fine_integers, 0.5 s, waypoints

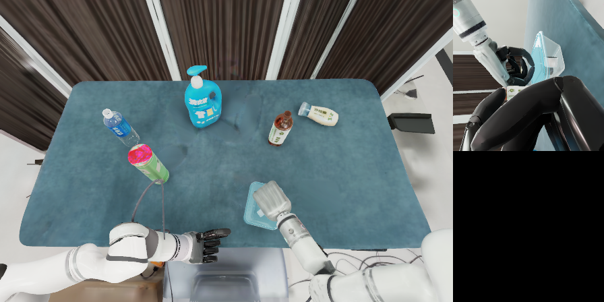R 373 -169 54, -11 23 -97, 88 48 1, 0, tips -22 101 106, -45 107 135, -53 91 109, -55 90 77, -78 87 74. L 283 -36 98, 49 -86 -16, -11 12 -99, 55, tips 12 88 129, 30 135 146, 25 93 80, 41 90 72, 60 84 65. Camera 257 -35 766, 40 -1 -91, -3 -100 0
37335,-16874,5405,-14842,-25203,-2069,6,-2201,10120,10556,-4496,10711,13452,-5345,9127,10928,-5453,8953,7689,-7813,8675,7396,28261,-3640,9768,-5963,21019,-18078,5464,1183,8827,12867,2964,13529,14592,2528,9302,7983,4066,8971,7150,5953,8353,6481

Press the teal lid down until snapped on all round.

37291,-17325,7137,-14792,-25038,-1908,1260,-2209,10117,10575,-4494,10701,13446,-5345,9126,10927,-5453,8953,7689,-7809,8673,7391,28258,-3641,9777,-5969,21016,-18087,6203,1171,8871,12823,2966,13460,14583,2525,9305,7976,4065,8972,7149,5952,8353,6480
